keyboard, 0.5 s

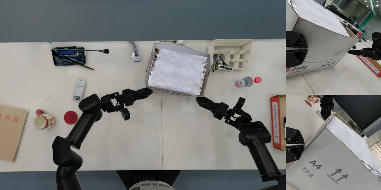R 301 1031 5, -81 35 47, 58 58 57, 0. L 33 1021 47, 91 33 25, -7 72 -69, 0. Camera 1172, -1 100 3, 100 1 0

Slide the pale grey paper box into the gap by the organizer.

R> d4 r1 w10 k1 q1 l2 L> d4 w5
